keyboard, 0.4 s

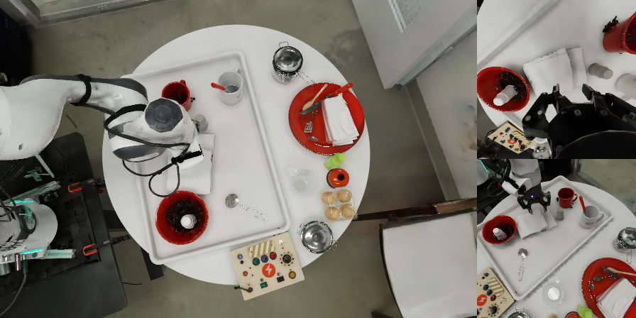R -144 920 225, 1 100 3, 34 -4 94, 56. Camera 1032, 0 98 21, 100 0 0

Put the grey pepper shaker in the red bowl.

> d5 f2 w48 q4 x1
